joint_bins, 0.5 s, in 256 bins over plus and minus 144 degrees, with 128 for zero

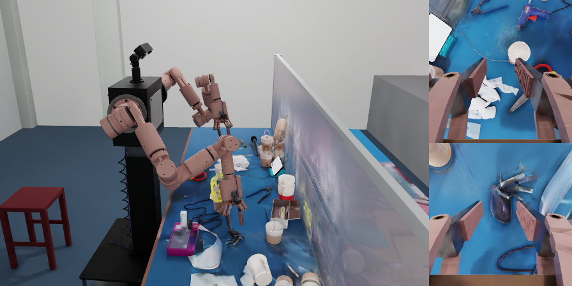R joints -59 52 81 -97 37 114 79, 458 -465 51, 16 -22 -96, -82 -57 -1, 48. L joints -128 -96 130 -134 -29 123 -24, 370 136 205, 26 -43 -87, -87 -50 -1, 41. Camera 510 -1775 870, -10 93 -34, 99 10 0

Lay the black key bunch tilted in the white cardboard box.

126 129 127 130 126 124 127 90 128 128 128 128 128 128 128 133
